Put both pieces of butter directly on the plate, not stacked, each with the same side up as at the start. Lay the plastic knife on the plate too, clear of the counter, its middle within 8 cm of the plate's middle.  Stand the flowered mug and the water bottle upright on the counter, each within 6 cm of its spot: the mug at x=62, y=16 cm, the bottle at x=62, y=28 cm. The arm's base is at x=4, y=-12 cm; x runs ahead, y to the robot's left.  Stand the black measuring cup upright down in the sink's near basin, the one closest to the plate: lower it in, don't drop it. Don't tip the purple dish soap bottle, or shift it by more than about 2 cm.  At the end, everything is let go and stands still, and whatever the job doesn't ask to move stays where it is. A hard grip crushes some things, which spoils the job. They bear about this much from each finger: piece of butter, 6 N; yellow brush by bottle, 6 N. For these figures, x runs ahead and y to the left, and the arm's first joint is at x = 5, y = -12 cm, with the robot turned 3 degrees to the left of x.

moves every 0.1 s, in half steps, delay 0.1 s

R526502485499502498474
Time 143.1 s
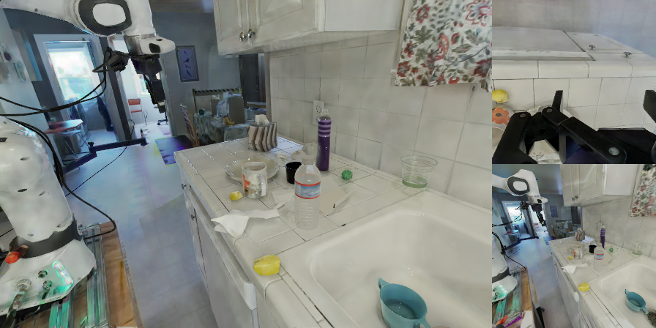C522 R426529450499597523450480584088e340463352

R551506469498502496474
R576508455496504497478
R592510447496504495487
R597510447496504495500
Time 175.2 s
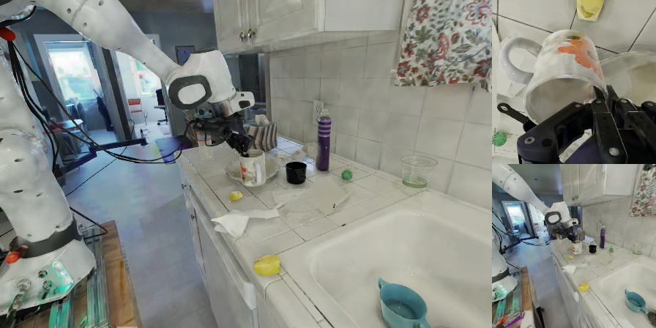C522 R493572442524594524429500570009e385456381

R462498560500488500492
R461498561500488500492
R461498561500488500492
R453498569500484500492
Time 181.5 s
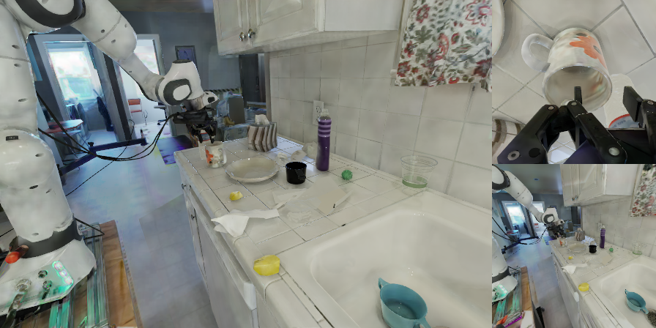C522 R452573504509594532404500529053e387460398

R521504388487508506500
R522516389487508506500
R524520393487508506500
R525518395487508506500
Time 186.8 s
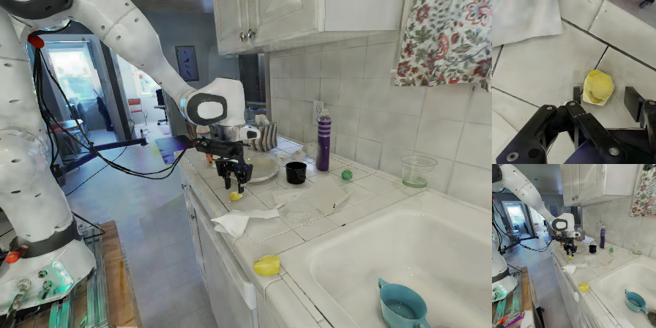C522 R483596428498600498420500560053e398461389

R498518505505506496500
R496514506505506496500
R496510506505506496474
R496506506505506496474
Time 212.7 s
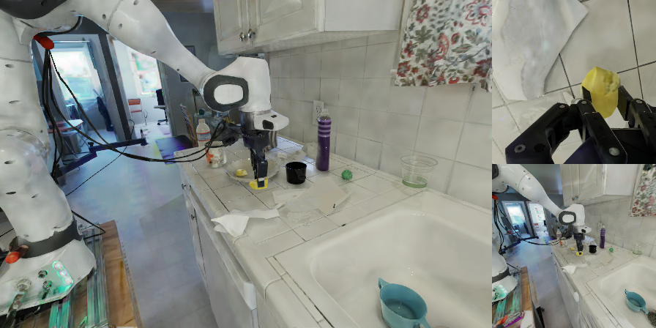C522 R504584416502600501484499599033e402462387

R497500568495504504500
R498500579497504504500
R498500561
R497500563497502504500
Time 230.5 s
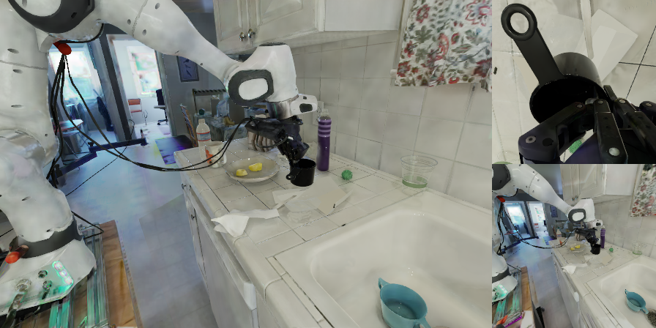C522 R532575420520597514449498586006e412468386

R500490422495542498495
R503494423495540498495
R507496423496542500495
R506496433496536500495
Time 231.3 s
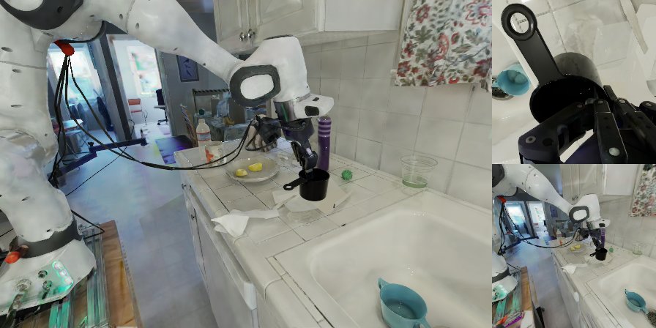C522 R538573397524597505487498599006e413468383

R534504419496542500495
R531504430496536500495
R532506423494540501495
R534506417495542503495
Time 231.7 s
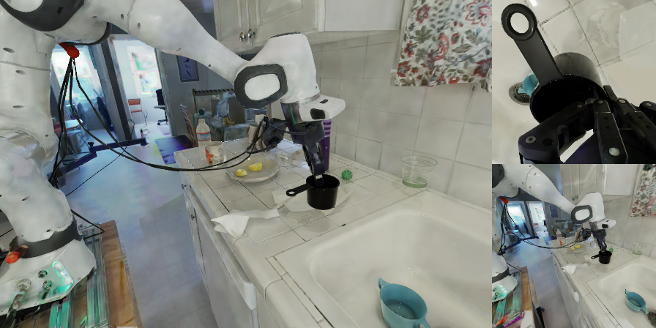C522 R542573387525597501505498600006e415469383

R528504429495536503495
R529504422495538504495
R531504416495542504495
R525502428495538504495
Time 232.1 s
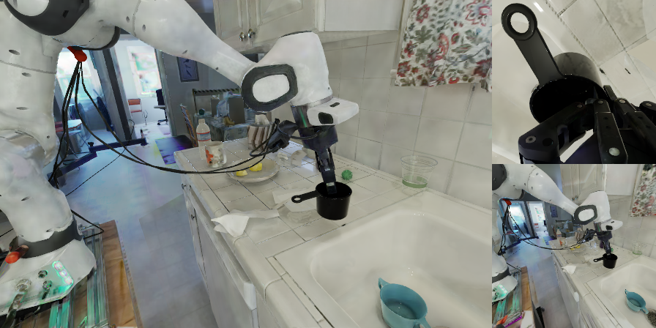C522 R547574376525597496523497597006e419471382

R527504423495540504495
R530504419496544506495
R524504431496538506495
R529504422496540506495
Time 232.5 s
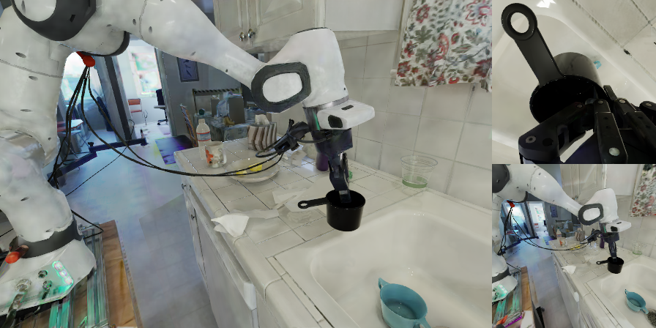C522 R551574366524597492541498591006e423475381

R532504418496544506495
R528504429497538504495
R531504425497540504495
R533506420498544505495
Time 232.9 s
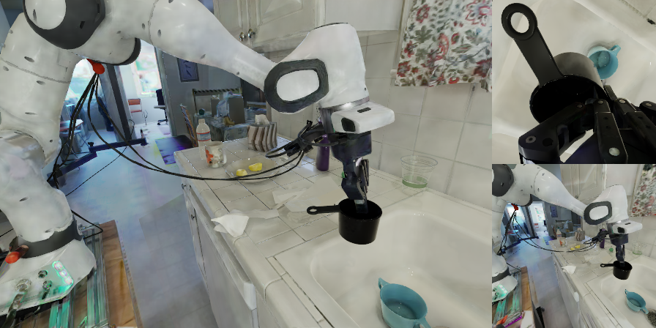C522 R555574355521597487557499582006e428479380

R528506433500538504495
R533506426500542504495
R535506421499544503495
R530506432499538503495
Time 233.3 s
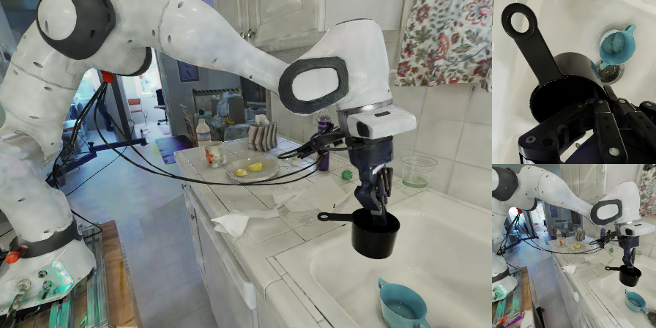C522 R559574344518597483571499570006e433485378

R531514430499542503495
R532522429500548504495
R531544430500546504495
R532560433499538503495
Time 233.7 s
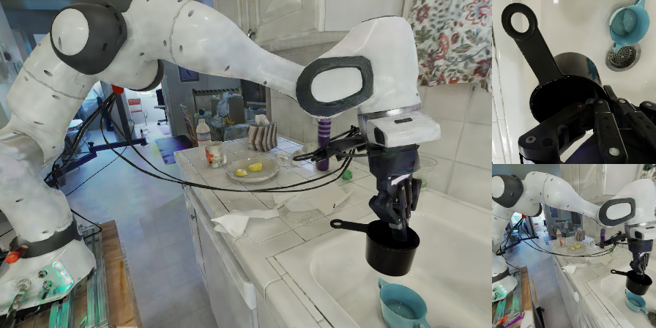C522 R563576333513597480585499553006e439494375

R527566445499528503495
R519566462499518503495
R512558479499512503495
R508546489499510503495
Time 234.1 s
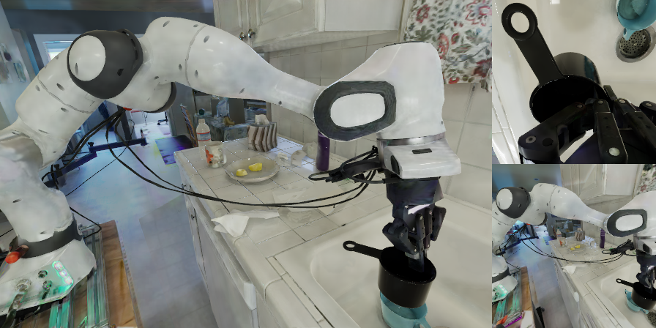C522 R566586327511597479589500545006e444503372

R505534493500508500495
R504526494500506500495
R502522490499506498495
R504520489499506498495
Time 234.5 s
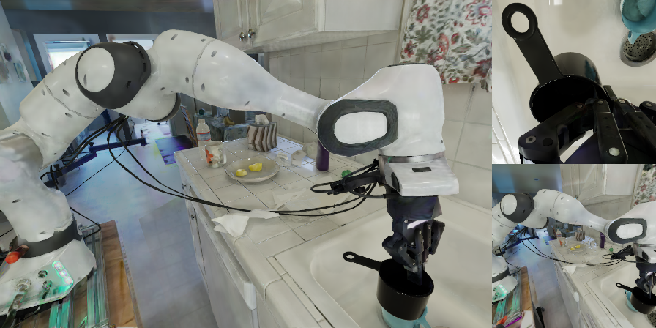C522 R566592327509597478590501544006e446507372

R504520489501506497495
R504520489501506497495
R504520489501506497495
R504516489501506497495
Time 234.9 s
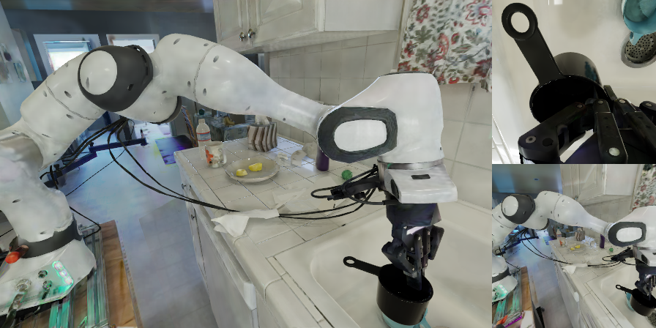C522 R567594327509597478590501544006e446508372

R503510492501506497495
R503504492501506497495
R503502492501506497495
R503500492501506497495
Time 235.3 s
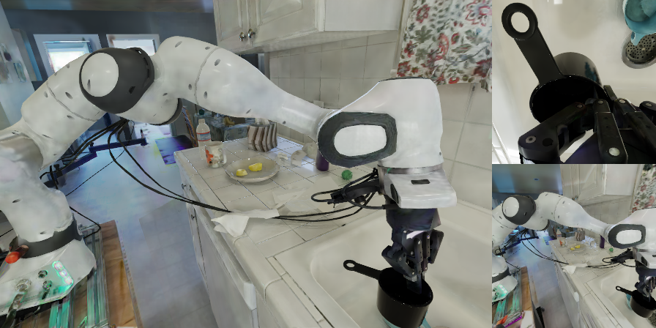C522 R567596327510597478590501544006e446509371

R501500493501506497495
R501502493
R500502496
hold
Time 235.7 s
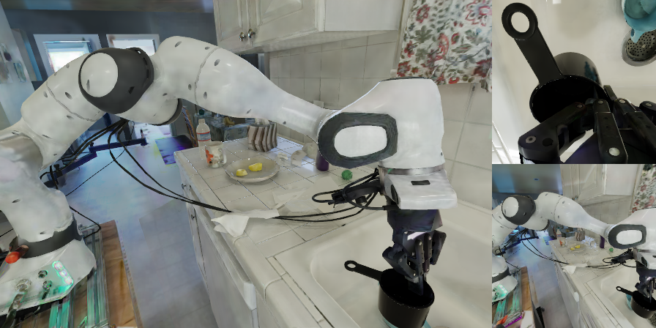C522 R567596326510597478590500543006e446509371

hold
hold
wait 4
R500530500
R500560500
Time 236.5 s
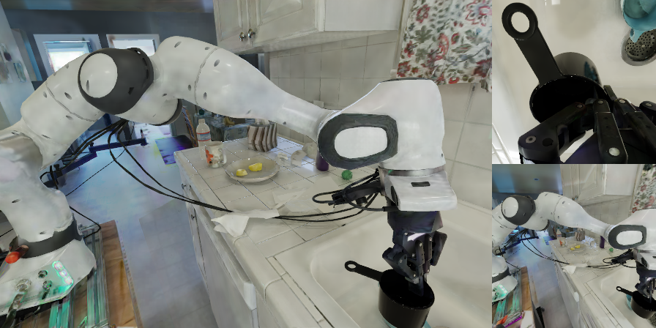C522 R567596326510597478591500542006e447510371

R499586498
R498602496
R498606496
R499602498
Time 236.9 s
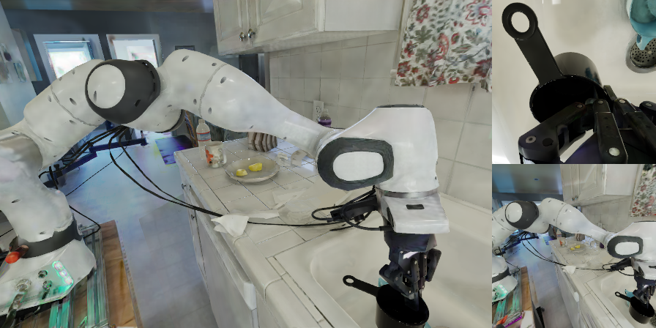C522 R567607326510597478591500542006e448514371

R502596499
R504594500
R509592500
R511590499
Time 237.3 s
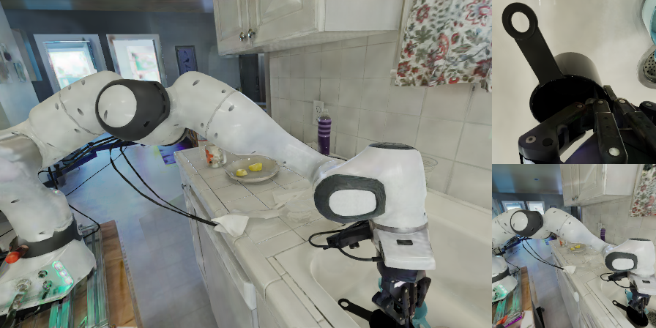C522 R566623326509597478591501542006e450522370

R511582499
R513572498
R513560498
R513546498
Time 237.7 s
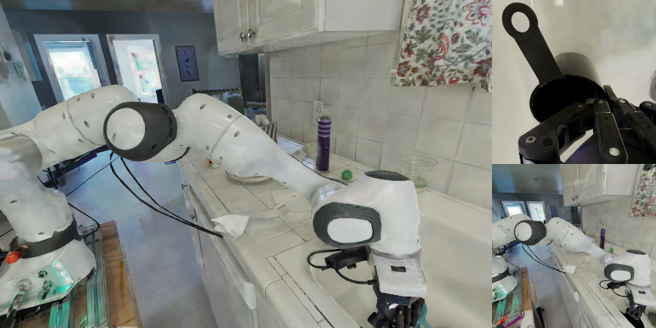C522 R565636326509597478591501542006e451531369

R512536501
R512528501
R510524502
R510522502
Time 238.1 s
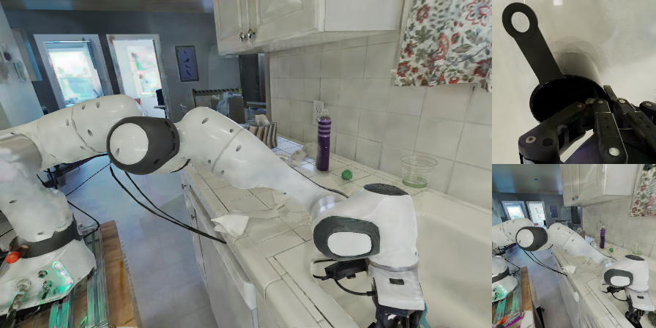C522 R566641326509597477591501542006e451536367

R507516501
R507516501
R507516501
R507512501
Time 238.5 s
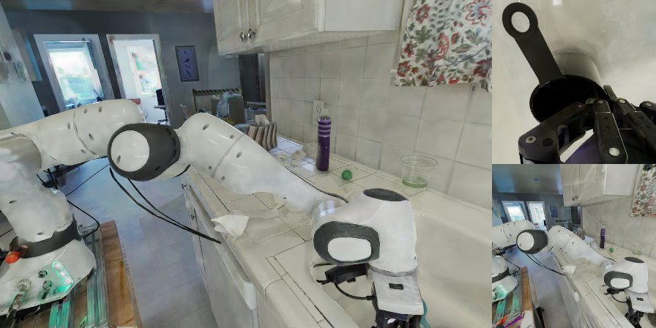C522 R566644326510597477591501542006e451539367

R505510502
R505510502
R504506503
R504504503
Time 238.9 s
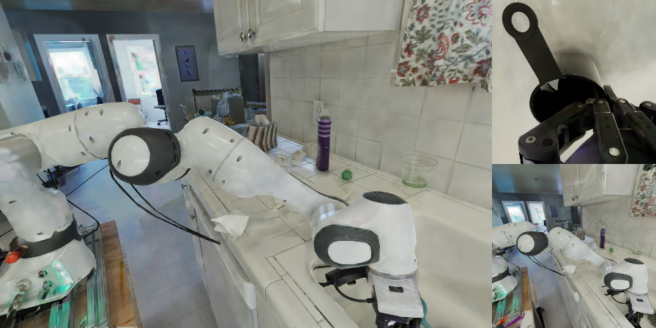C522 R566645325510597477591500542006e451541366

R504502503501500502531
R504504503501500502531
R501504502501500502528
R496504502501500502519
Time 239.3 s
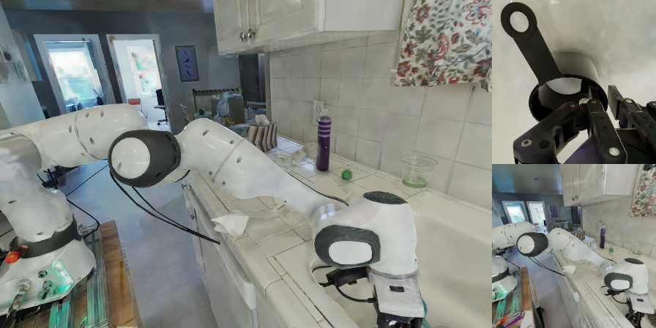C522 R567645326511597477591500542021e451542366

R496502500501500502511
R496500500
hold
hold
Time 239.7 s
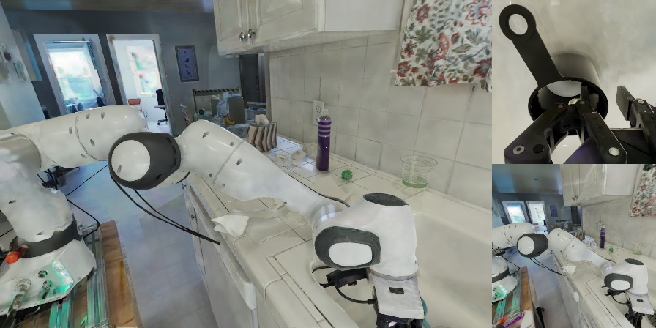C522 R567646326510597478591500542036e450543366

hold
hold
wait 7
R499452503
R498402501
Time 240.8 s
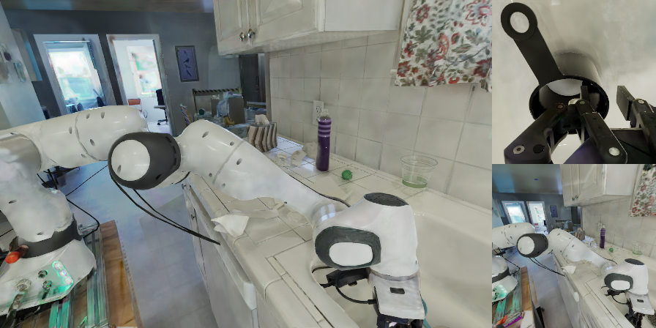C522 R567646325510597478591500542036e450542366

R497358504
R490330507
R480322510504502505500
R472328511505502506500
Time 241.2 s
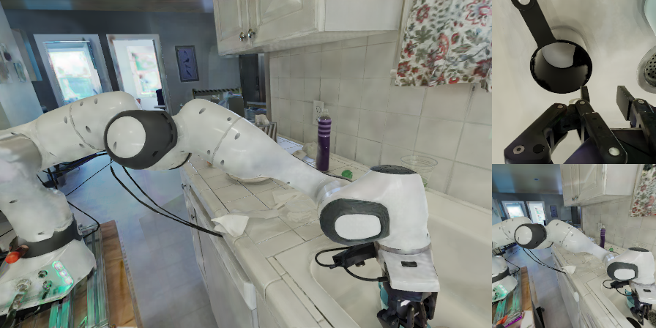C522 R571628324512596476590499543036e451531367

R469336510503502507500
R469342508503502505500
R467348514
R465350519
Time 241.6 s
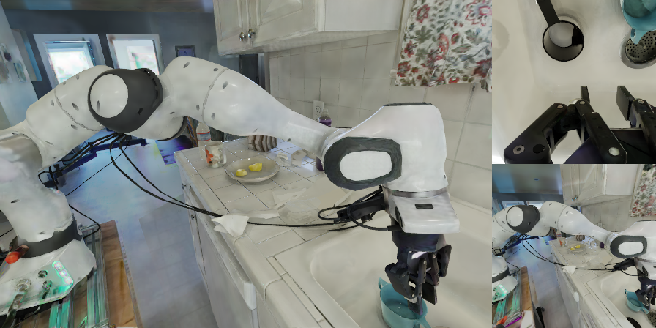C522 R570602325511597478591499542036e448515369

R457390534499484507500
R450426548498468510500
R437470563499454512500
R430496576499448512500
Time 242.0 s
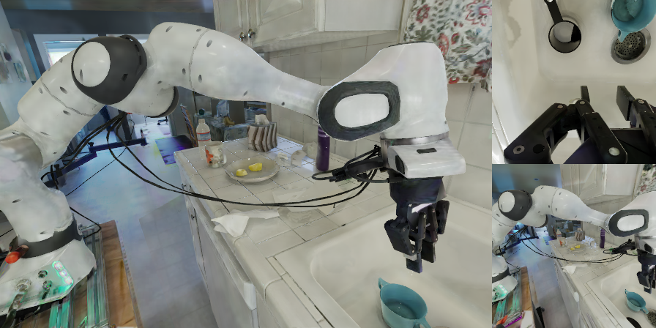C522 R567584330512597480587500550036e444503372

R428506586500446509500
R428506590499444507500
R427502593499444507500
R427498593498442505500
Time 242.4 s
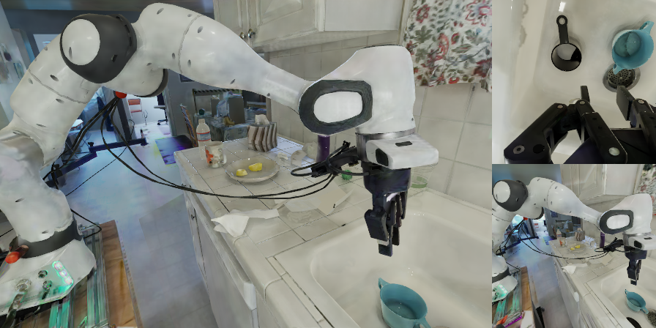C522 R560585342510598484571504570036e439494377

R428496590500442504500
R430496589500442504500
R429494587500442504500
R431494587499442503500
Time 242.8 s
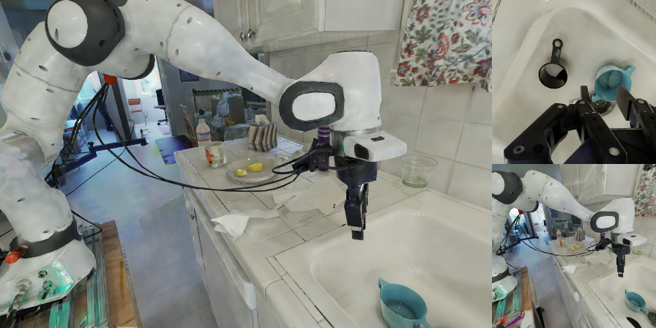C522 R552586355509599489549505587036e433485380

R433494587499442503500
R433494587499442503500
R435494587498442501500
R436494584498442501500
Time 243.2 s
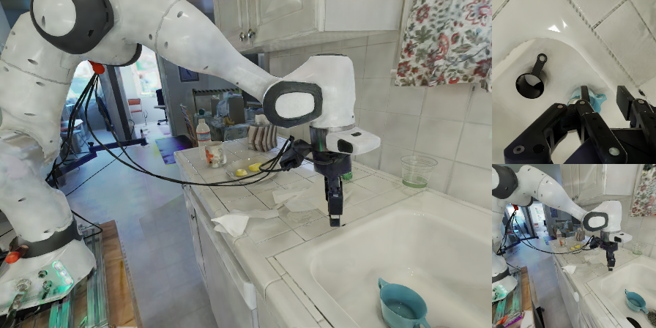C522 R543587368507600494522505597036e428479381

R438494583498440501500
R440494582498440501500
R441492581498442501500
R441492581497442499500
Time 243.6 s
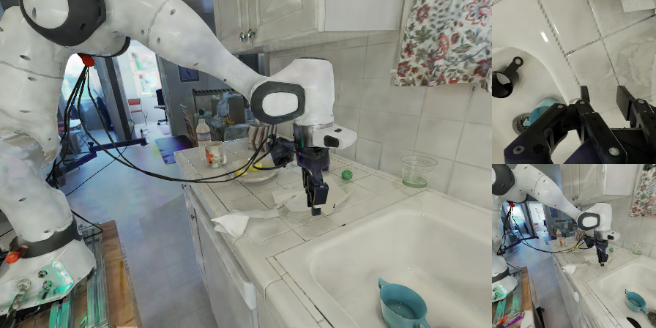C522 R535588381505600498494503600036e423475382

R441492581497442499500
R441492581497442499500
R445492575497444499500
R452492565497450499500
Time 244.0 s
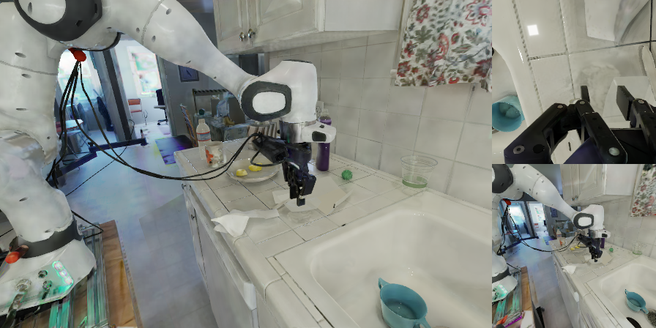C522 R527588395502600500466500594036e419472384

R459492553496458497500
R473492531496472497500
R475490523496476495500
R480490518496478495500
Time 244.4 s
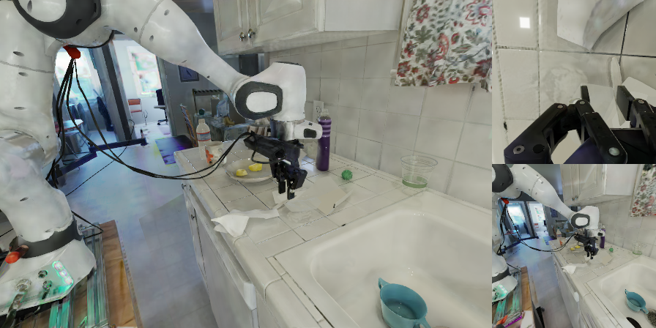C522 R522589403500600502450498586036e417471385

R481490520496478495500
R481490520496480495500
R483488519494482496500
R484488517494484496500
